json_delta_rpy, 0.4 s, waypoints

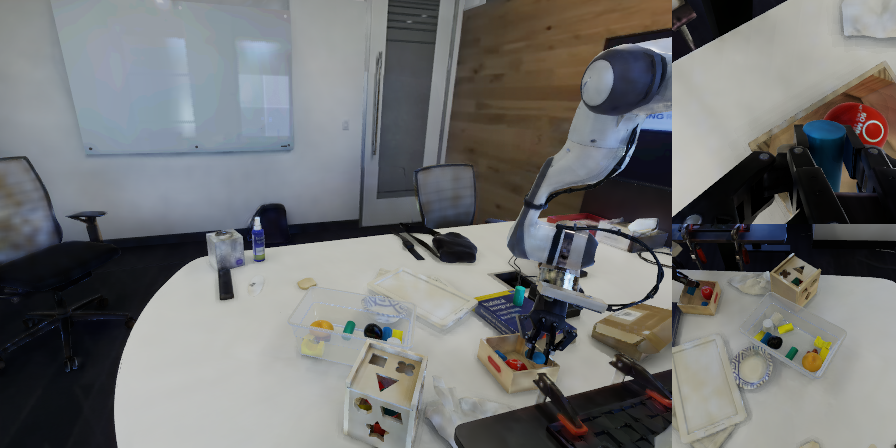R 357 -85 74, -32 40 -86, 61 78 13, 29. Camera -149 614 669, 89 -29 -34, -30 -95 2

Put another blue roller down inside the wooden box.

{"arm": {"position": {"x": 6.4, "y": -1.0, "z": -9.9}, "rotation": {"roll": 0.3, "pitch": -0.4, "yaw": 0.5}, "grip": 0.00}}
